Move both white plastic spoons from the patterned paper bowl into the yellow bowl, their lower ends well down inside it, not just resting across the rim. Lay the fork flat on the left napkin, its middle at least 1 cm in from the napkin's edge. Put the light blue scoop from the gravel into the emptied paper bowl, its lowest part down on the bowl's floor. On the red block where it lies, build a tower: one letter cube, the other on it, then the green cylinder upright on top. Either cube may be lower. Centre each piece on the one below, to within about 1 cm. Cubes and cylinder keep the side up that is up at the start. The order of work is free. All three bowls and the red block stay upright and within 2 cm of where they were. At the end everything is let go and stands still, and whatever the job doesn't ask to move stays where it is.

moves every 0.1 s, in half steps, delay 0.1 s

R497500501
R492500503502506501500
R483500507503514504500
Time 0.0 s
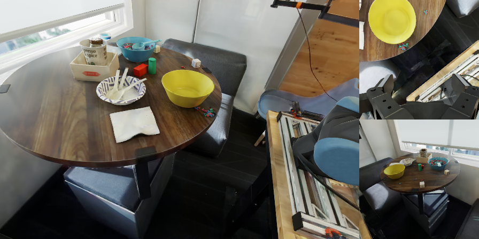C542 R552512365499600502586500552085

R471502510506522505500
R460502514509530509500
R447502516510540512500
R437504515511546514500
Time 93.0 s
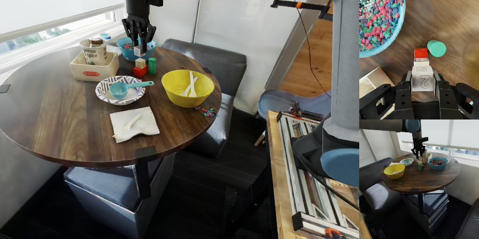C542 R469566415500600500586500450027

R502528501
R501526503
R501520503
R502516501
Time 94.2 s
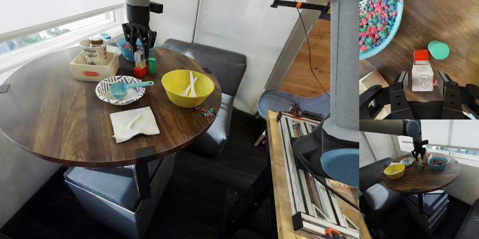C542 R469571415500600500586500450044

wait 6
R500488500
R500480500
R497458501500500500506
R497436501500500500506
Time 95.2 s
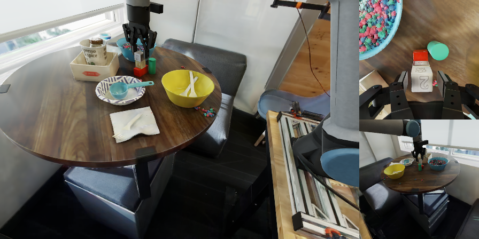C542 R469570415500600500586499450044

R509406504500500500506
R520382510502500501506
R528386512
R531398513
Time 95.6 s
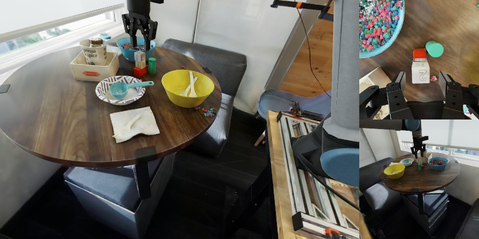C542 R471560416501600499586499450050

R526426511
R519450507
R511468505
R505480503
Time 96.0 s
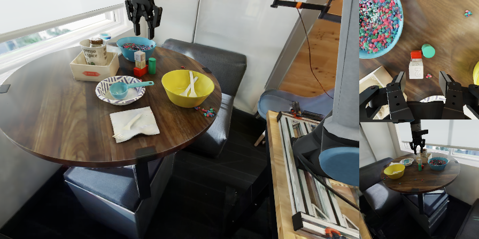C542 R474553417501600500586499450050

R502486501
R502490501
R500492500
hold
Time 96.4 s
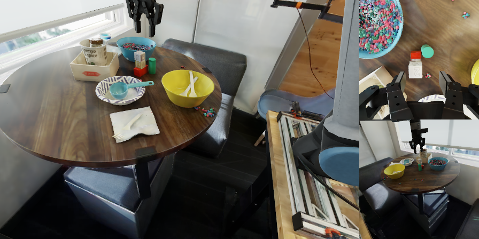C542 R474551417500600500586500450050

hold
hold
hold
R498504499
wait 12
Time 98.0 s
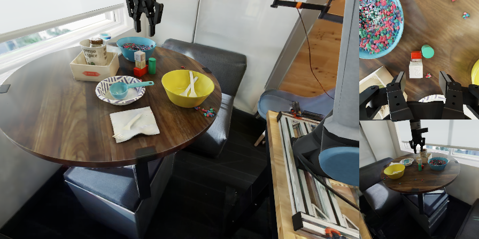C542 R474551417500600500586500450050

R502508501500506500500
R509528504500524500500
R518554509500546500500
R527580513500570500500
R537596516500584500500
R539596515500588500500
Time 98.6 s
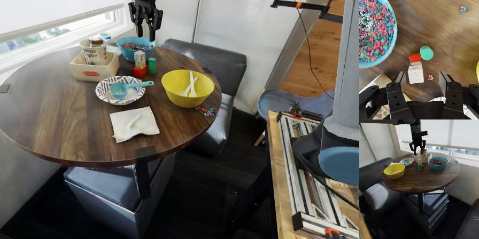C542 R475558418500600500575500433050

R536580513500574500500
R529554510500552500500
R519530507499532502500
R513512506499516502500
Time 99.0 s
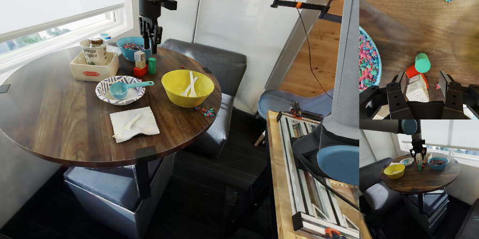C542 R479568419501600500553500415050

R509502504499508502500
R507498504
R505496503
R504496504
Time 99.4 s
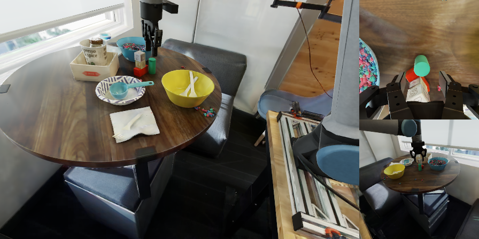C542 R479569419500600499550499413050

R503496504
R501496503
hold
hold
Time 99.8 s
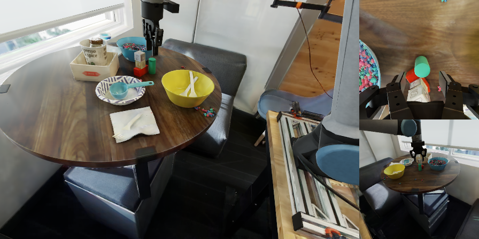C542 R480568420500600499550500413050

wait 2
R500508500
R502516501
R502526501
R503532499
R503538499
R503542499
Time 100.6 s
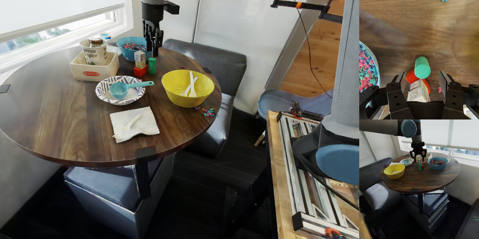C542 R480570420499600500550500413050

R502544501
R502544501
R502542501
R502542501
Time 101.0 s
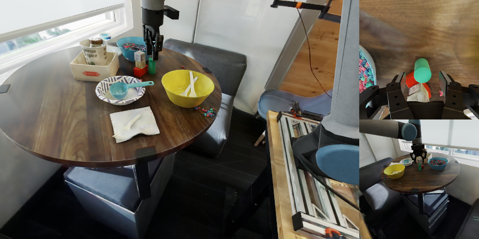C542 R480574420499600500550500413050

R503538499
R503534499
R503528499
R501524498
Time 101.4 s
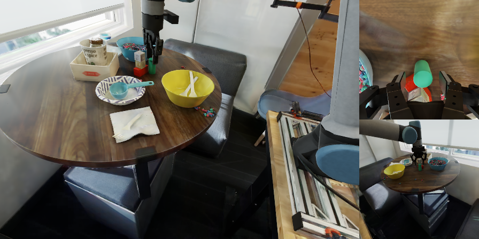C542 R480577420499600500550500413050

R500518500
R500516500
R500514500501500498460
R503512499501500498460
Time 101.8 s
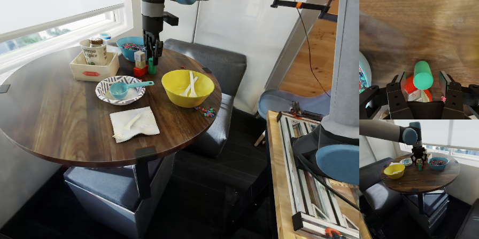C542 R480578420499600500550500413050

R503510499501500498460
R501508498
R501504498500500500465
R499504497498500499473
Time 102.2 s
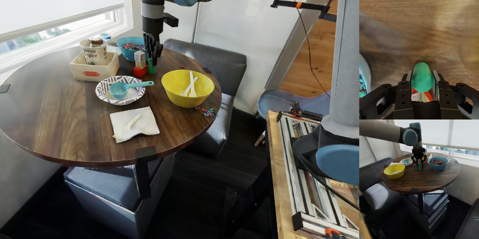C542 R480579420500600500550500413027

R499504497498500499473
R499504497498500499473
R501504498
R501504498
R501504498
R500504496
R500494496
R500486496
R501466498
R499448497
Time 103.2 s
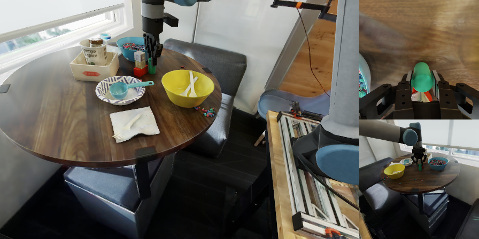C542 R480579420500600500550500413027

R498416499
R498388499
R498368499
R498354499
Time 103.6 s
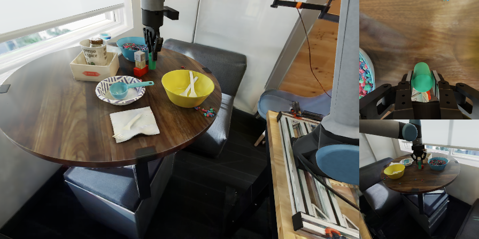C542 R481570420501600499550499413027

R498368499
R498384499
R498416499
R498442499
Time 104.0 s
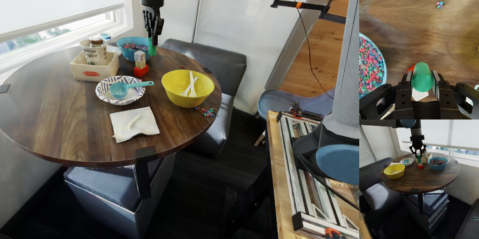C542 R480557420501600499550499413027

R499462497
R499474497
R499482497
R498488499
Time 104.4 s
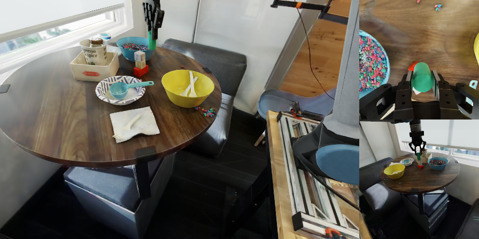C542 R480553420501600499550499413027

R500496500
hold
R500504500
R500506500
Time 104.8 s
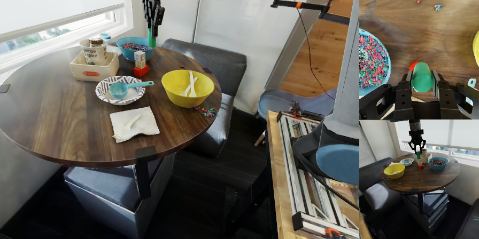C542 R480551420500600500550500413027

R500506500
R500506500
R500506500
R500506500
R500504500
R500504500
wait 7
R478496491
R433490473
R409488462
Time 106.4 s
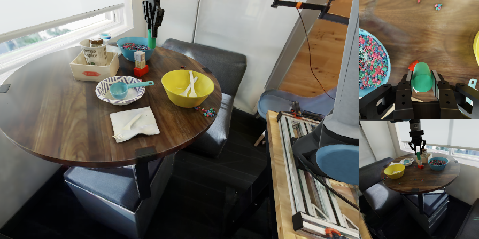C542 R479552419500600499550499413027

R418488466
R441492475
R465494485
R483496494
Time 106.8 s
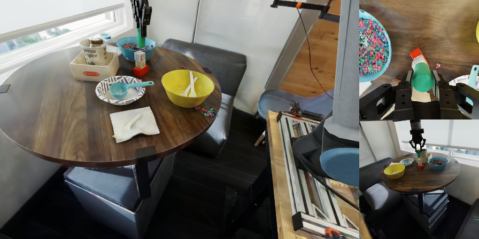C542 R470551415500600499550499413027

R492496498
R496496500
R497496501
hold
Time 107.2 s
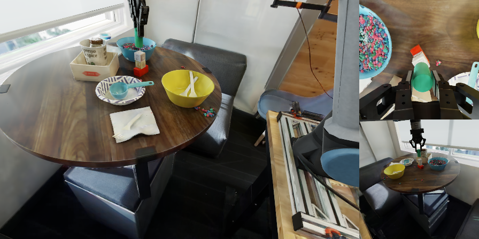C542 R469551415500600500550499413027

hold
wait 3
R502508501
R503514499
R503520499
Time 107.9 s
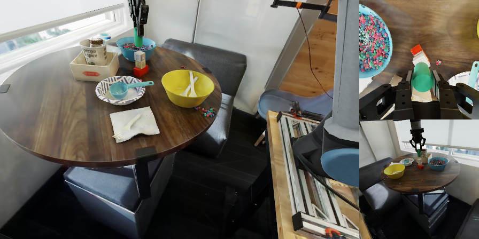C542 R469551415500600500550500413027

R503524499
R502528501
R502528501
R502526501
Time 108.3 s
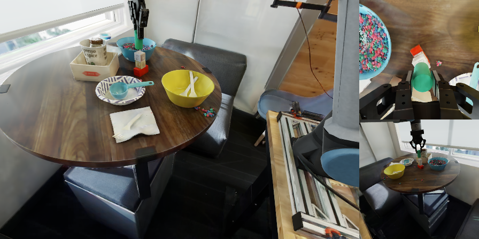C542 R469553415500600500550500413027

R502524501
R502520501
R502516501
R502512501
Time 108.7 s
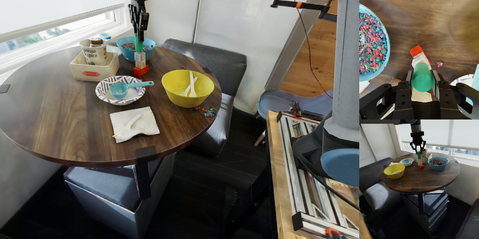C542 R469556415500600500550500413027

R502510501
R502508501500500500517
R502506501500500500517
R502504501500500500517
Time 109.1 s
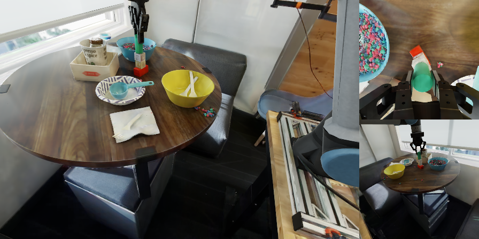C542 R469556415500600500550500413027

R502502501500500500517
R502500501500500500513
hold
hold
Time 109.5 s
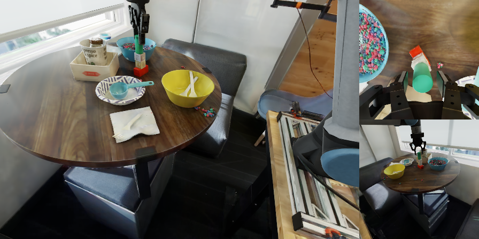C542 R469557415500600500550500413044

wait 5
R500488500
R500480500
R500458500
R500440500
R506412496500500500540
R515390492500500500540
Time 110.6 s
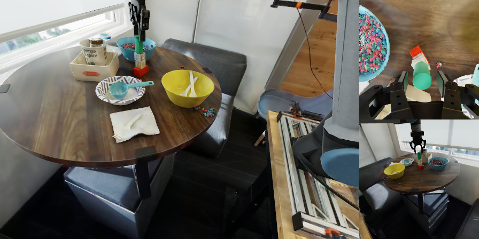C542 R469553415500600499550499413044

R527374486502500501540
R537364483502500501540
R538380481502500501527
R537398485502500501511
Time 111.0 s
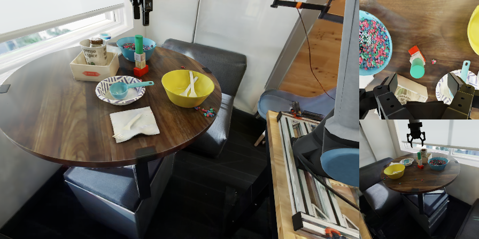C542 R473538413500600500550499413083

R526430488
R517454493
R509474495
R505484498
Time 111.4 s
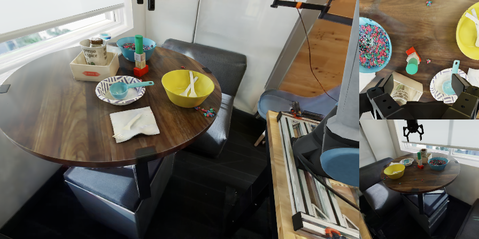C542 R476531412500600500550500413085

R503490499
R502492501
R500494500
hold
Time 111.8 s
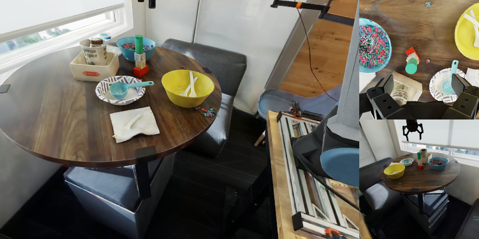C542 R476530412500600500550500413085

hold
hold
hold
hold
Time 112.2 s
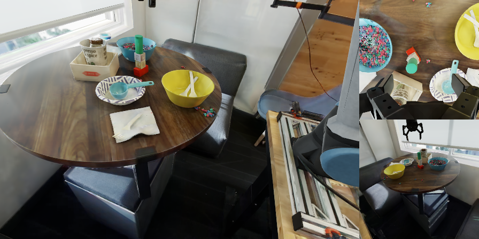C542 R476529412500600500550500413085

hold
hold
hold
hold
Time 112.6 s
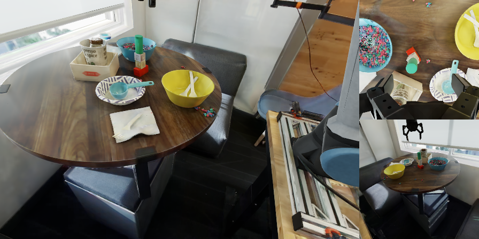C542 R476529412500600500550500413085

hold
hold
hold
hold
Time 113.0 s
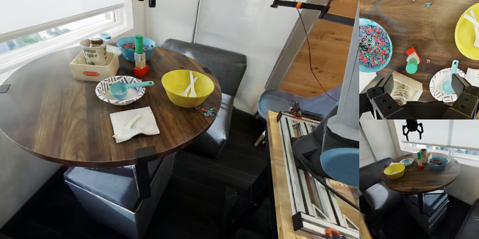C542 R476529412500600500550500413085

hold
hold
hold
hold
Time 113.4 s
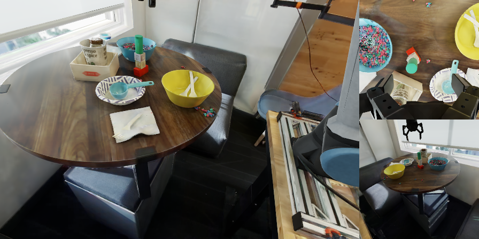C542 R476529412500600500550500413085

done
